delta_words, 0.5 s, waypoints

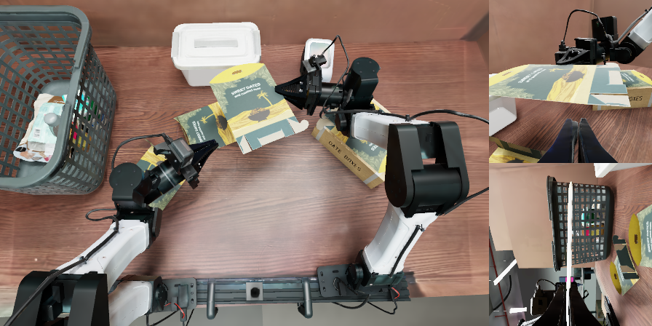R 86 595 393, -100 1 10, 1 100 -4, 2. L -69 578 240, 79 0 61, 61 2 -79, 0. Camera 792, 0 94 33, 100 0 0

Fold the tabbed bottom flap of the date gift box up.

R left 8 up 6 near 4 tipaway 1 ccw 4 close 2 L right 7 down 8 near 1 tipnear 2 tipright 1
